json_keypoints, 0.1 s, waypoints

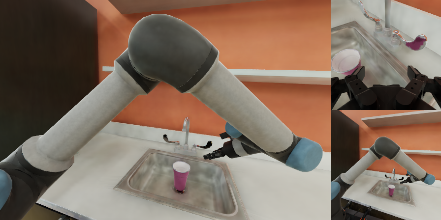R 587 -410 184, 49 62 -61, 79 -62 0, 85. Camera -62 -324 508, 95 25 -16, 27 -96 6
{"arm": {"points": [528.1, -485.1, 256.7, 546.1, -377.9, 183.6, 628.4, -442.8, 183.8]}}

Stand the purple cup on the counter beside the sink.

{"arm": {"points": [451.3, -432.6, 218.3, 486.4, -323.6, 154.7, 560.7, -397.8, 155.1]}}
